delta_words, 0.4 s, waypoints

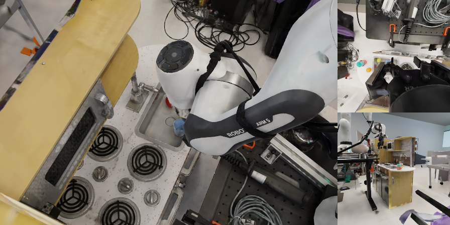R 87 780 340, 24 97 1, -28 8 -96, 69. Camera 1045, 0 89 45, 100 0 0

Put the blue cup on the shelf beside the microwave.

R left 22 down 139 away 90 cw 11 tipleft 7 close 1
